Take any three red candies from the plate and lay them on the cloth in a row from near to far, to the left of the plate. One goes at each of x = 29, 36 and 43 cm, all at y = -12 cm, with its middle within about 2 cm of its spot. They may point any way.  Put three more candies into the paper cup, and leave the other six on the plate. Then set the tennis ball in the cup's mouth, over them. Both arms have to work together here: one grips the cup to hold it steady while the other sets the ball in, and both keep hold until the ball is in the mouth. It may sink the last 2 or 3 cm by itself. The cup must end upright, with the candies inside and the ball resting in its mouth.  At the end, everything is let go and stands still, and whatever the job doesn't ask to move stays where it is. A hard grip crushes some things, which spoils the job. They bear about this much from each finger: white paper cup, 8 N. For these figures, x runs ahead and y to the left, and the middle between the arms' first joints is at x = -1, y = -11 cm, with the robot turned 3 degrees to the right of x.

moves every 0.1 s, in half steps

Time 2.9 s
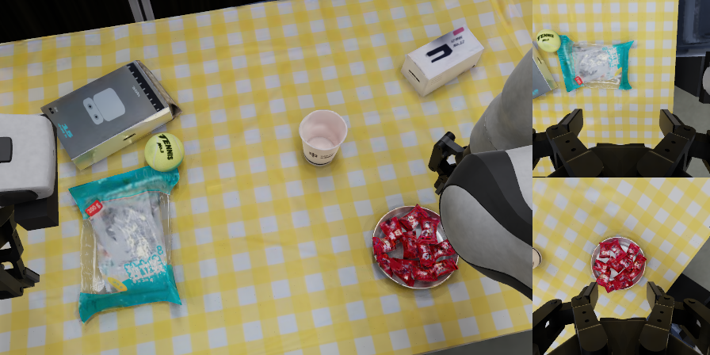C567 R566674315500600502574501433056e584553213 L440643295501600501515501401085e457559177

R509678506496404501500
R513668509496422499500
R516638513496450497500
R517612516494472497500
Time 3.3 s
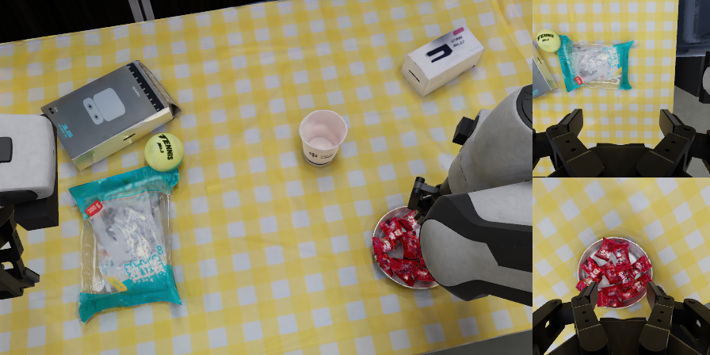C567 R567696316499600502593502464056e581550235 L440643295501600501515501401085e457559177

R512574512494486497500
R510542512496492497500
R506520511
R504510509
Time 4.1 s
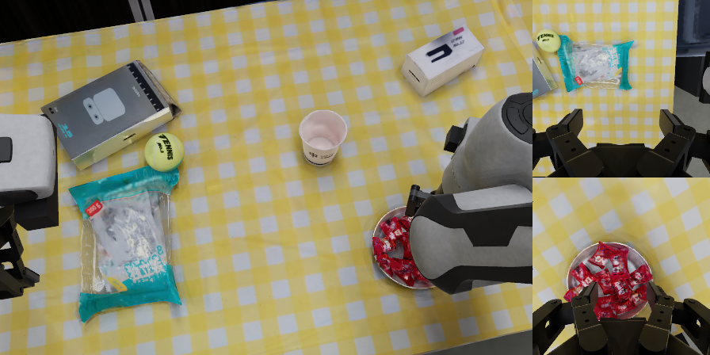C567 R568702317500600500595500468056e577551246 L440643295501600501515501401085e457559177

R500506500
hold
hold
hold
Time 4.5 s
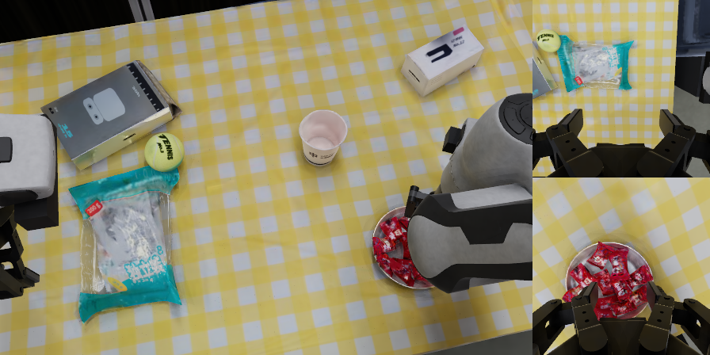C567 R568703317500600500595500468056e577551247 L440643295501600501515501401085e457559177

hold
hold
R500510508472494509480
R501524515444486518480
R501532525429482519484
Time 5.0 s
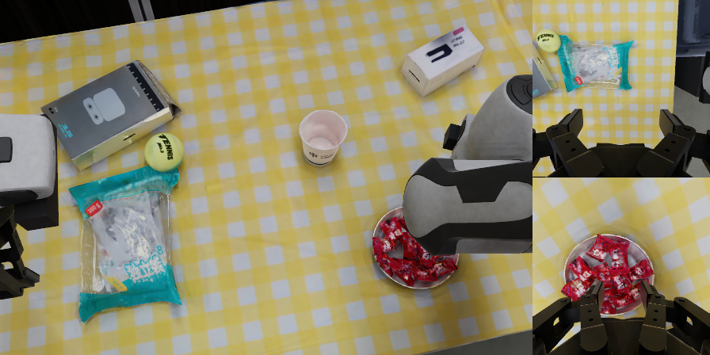C567 R568704316494599485596501471040e575553252 L440643295501600501515501401085e457559177

R503538537428480517494
R506540534448486508500
R506538523467490504500
R506530509482496501500
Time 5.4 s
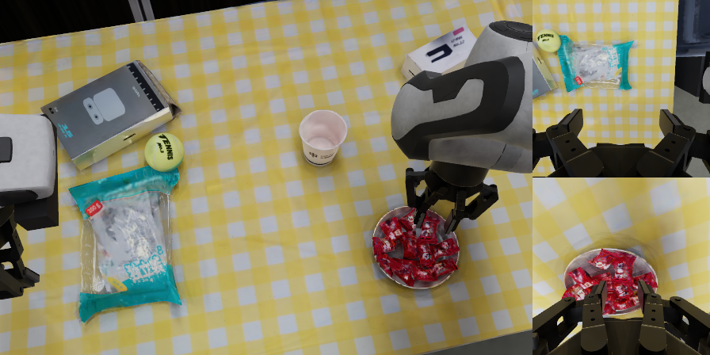C567 R568709321492592463597500478037e568559268 L440643295501600501515501401085e457559177

R502516498489498502500
R499504494491500502500
R497500495493500503500
R497500495495500503500
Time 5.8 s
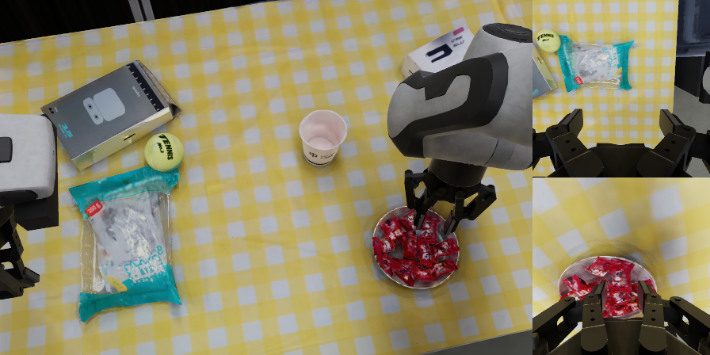C567 R569711321492592461598499479037e566561271 L440643295501600501515501401085e457559177

R497502495495502503500
R497506493495502503500
R497510495495502503500
R499514496
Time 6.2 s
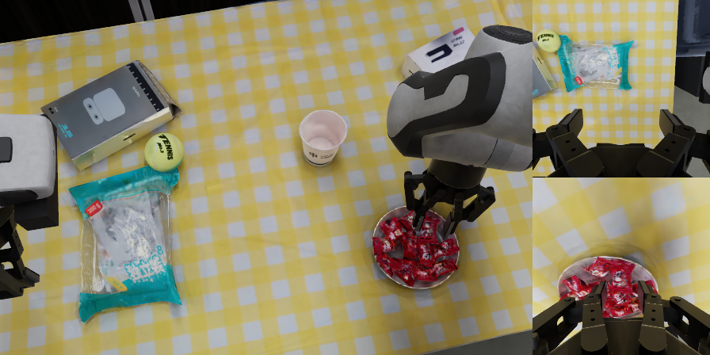C567 R568712321491591460598500478037e566561272 L440643295501600501515501401085e457559177

R498518498
R499518496
R497518493
R497512493
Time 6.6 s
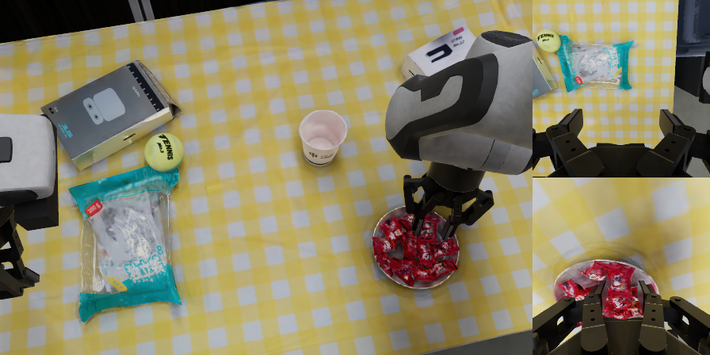C567 R569714320491591459598500478037e565563274 L440643295501600501515501401085e457559177

R497506495
R496502497
hold
hold
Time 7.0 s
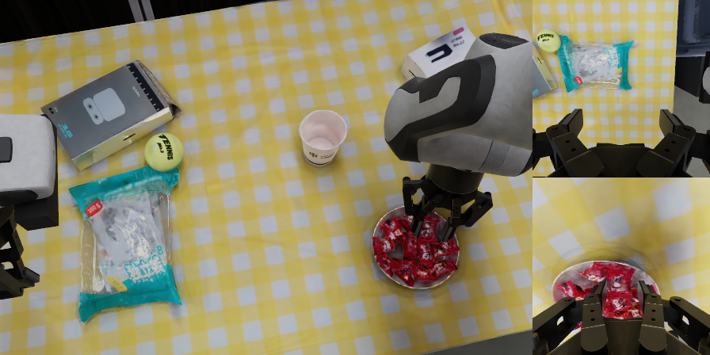C567 R568715320491591459598500478037e565563274 L440643295501600501515501401085e457559177

hold
hold
hold
hold
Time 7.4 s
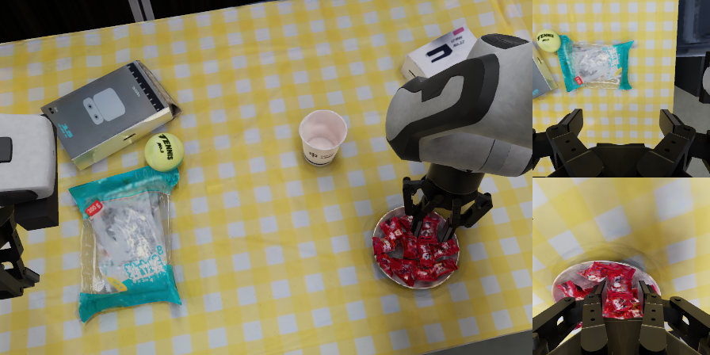C567 R568715320490591459597500478037e566563275 L440643295501600501515501401085e457559177

R500498500500498500463
R500498500500498500463
R500498500500500500467
R500498498498500500477
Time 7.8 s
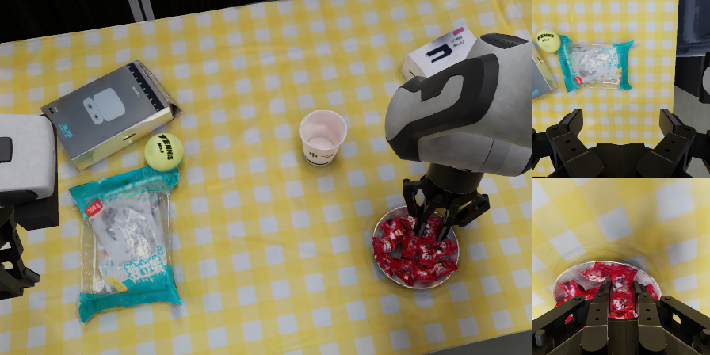C567 R568715320490591459598500478022e566563275 L440643295501600501515501401085e457559177

R502498498498500500478
R502498498498500500478
R500498498498500500478
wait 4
R502484498
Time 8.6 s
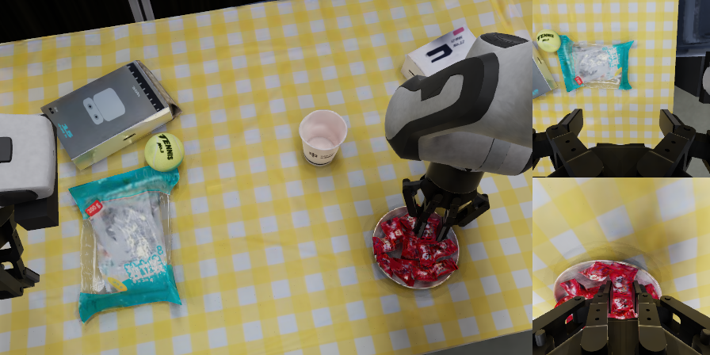C567 R568715320490590459598501478022e566563274 L440643295501600501515501401085e457559177

R502468500
R498434498507500497490
R496404497513500496490
R465402481523502494490
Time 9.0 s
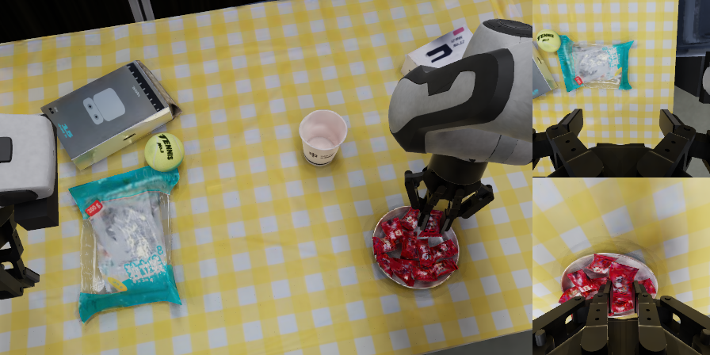C567 R568708322492591460598500479022e568560269 L440643295501600501515501401085e457559177

R434414461530504493490
R390438434538502491490
R359460418547502491490
R344472409549500491490
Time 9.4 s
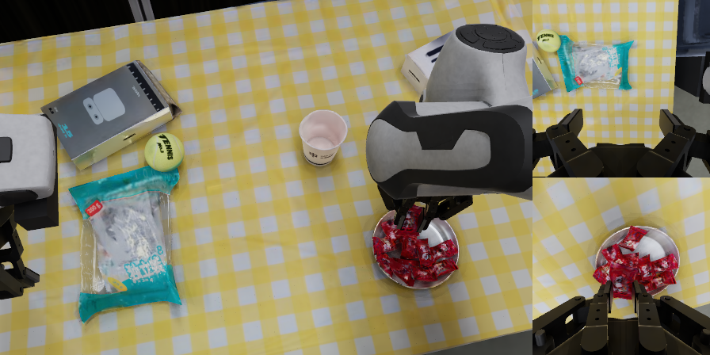C567 R553699317496597476598499479022e572553252 L440643295501600501515501401085e457559177

R345476407551502491490
R380478424542502494490
R414482441535504497490
R456486465522504500490
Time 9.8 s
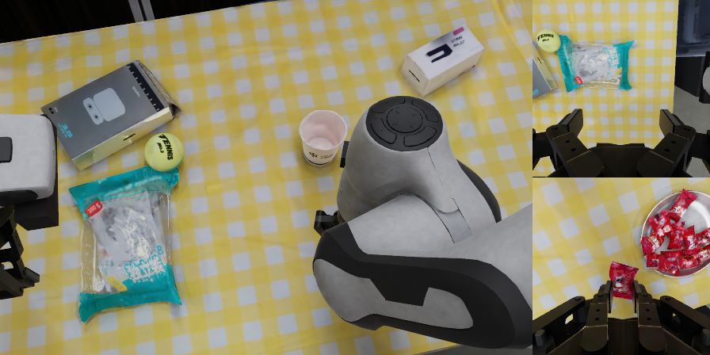C567 R534696307501600495598498480022e573550240 L440643295501600501515501401085e457559177

R485492483514504503490
R498496491509504504490
R501500494507502503490
R501502494506502503490
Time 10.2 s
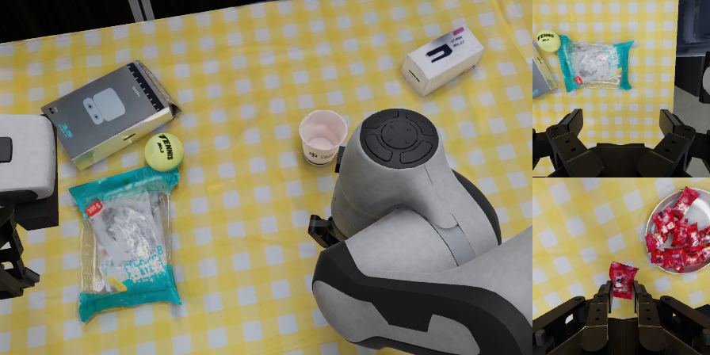C567 R532695306501600498598499479022e574550237 L440643295501600501515501401085e457559177

R501502492506502501490
R501500492
R501498494
R499498496
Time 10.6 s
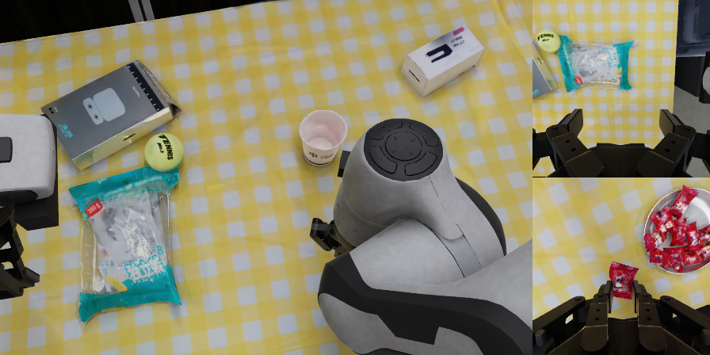C567 R533695305501600500598499478022e574550237 L440643295501600501515501401085e457559177

R496498497
hold
hold
hold
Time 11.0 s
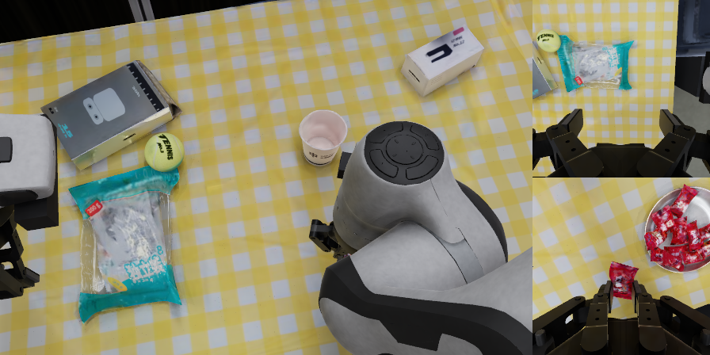C567 R532695305500600500598500478022e575550236 L440643295501600501515501401085e457559177

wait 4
R482506497
R465512489
R422526473
R382540459
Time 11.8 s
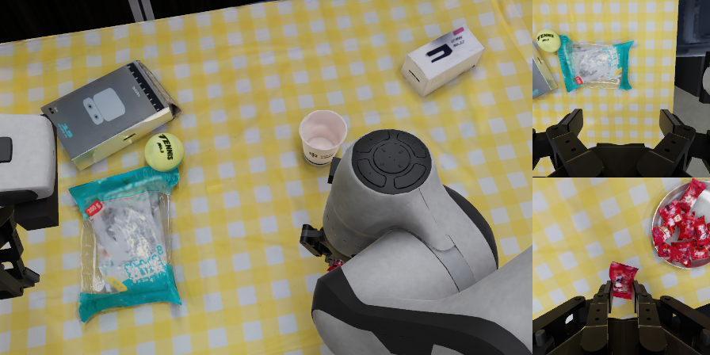C567 R527696303500600501598500478022e573550237 L440643295501600501515501401085e457559177

R357550450
R347558451
R373570464
R398580479494502501490
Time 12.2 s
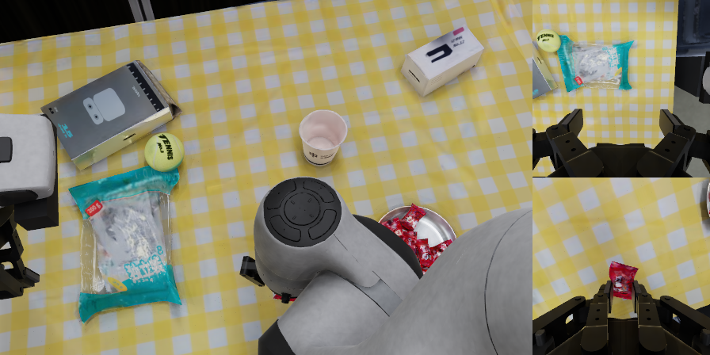C567 R508702294500600502598501479022e563552244 L440643295501600501515501401085e457559177

R436586494
R461586503
R479572504
R487556504
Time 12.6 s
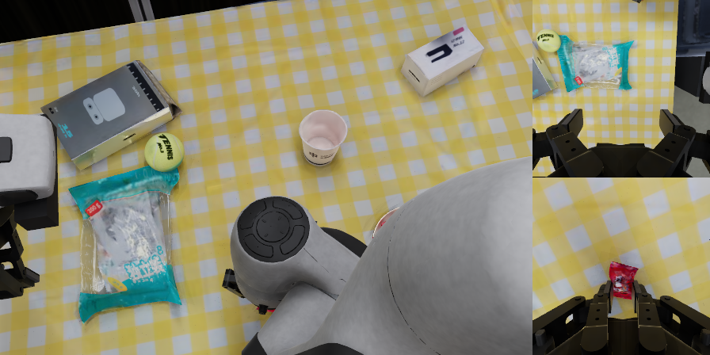C567 R503712293500600500598500479022e553556253 L440643295501600501515501401085e457559177

R491536506
R490520508
R488512508500502500514
R488508508500502500512
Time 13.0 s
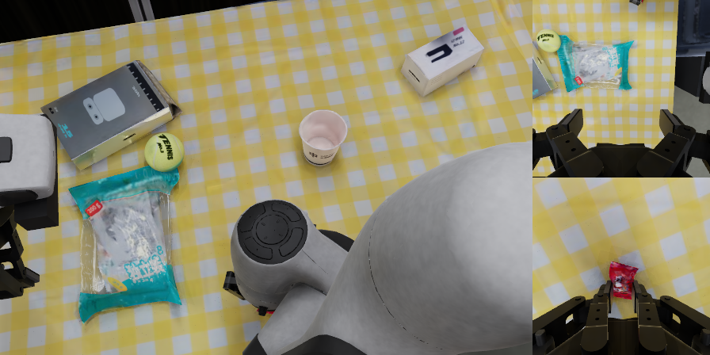C567 R503715293500600500598500478025e551558256 L440643295501600501515501401085e457559177

R489508506500500500512
R491508504500500500505
R495506503
R498504502
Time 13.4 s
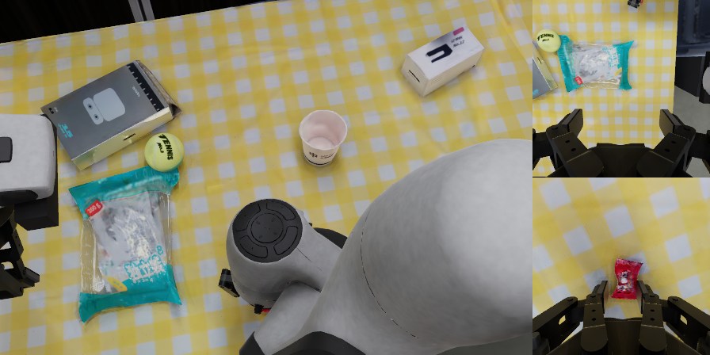C567 R502716294500600500598500478034e550559257 L440643295501600501515501401085e457559177

hold
hold
hold
hold
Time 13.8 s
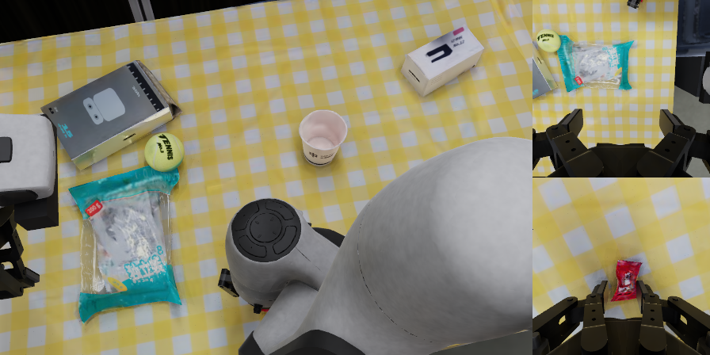C567 R502716294500600500598500478034e550559257 L440643295501600501515501401085e457559177

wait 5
R502480498
R502462500
R518434503
R538410503
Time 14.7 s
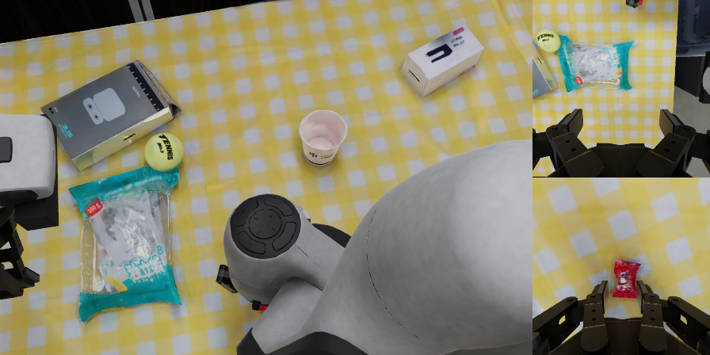C567 R502712295500600501597500478034e552557255 L440643295501600501515501401085e457559177

R586414508498484500523
R626428512498470500523
R662448514498454500519
R682462518498446500510
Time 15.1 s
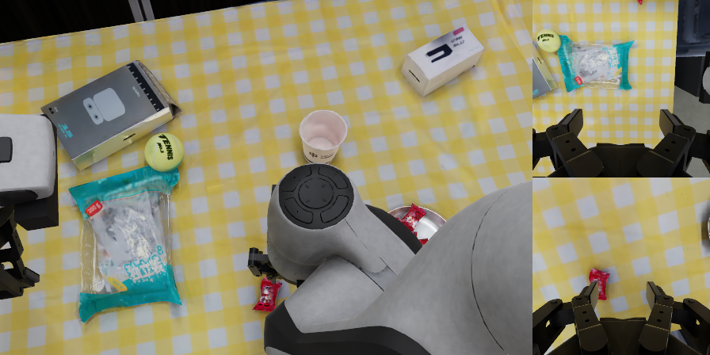C567 R516703300500600501600500492056e564552246 L440643295501600501515501401085e457559177

R686470517496442499500
R682472516496438499500
R670474514498442500500
R660474514498446500500
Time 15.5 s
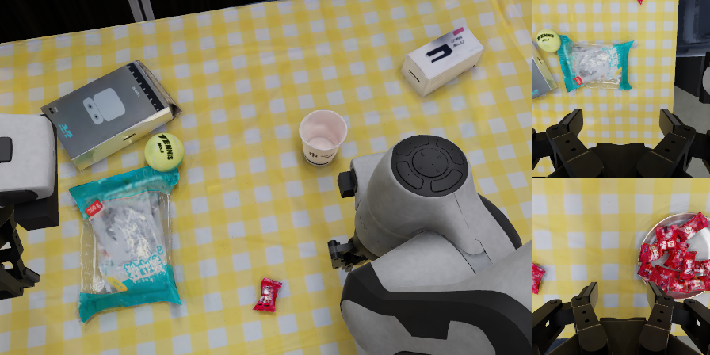C567 R543700305500600501598500520056e574550240 L440643295501600501515501401085e457559177

R645488509498462500500
R633502509498476500500
R606514502498486502500
R582522499498490502500
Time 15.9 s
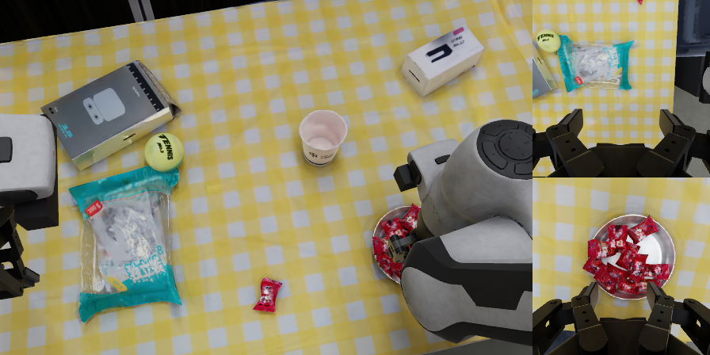C567 R561700308500600501595500530056e580550237 L440643295501600501515501401085e457559177

R549520497498492500500
R527516495498494500500
R515512495
R511508494
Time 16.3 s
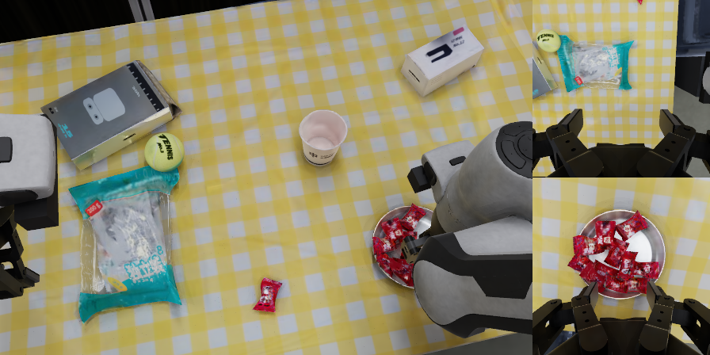C567 R565702308500600500595500531056e580550239 L440643295501600501515501401085e457559177

R511506496
R511506496
R509504496
R507504495
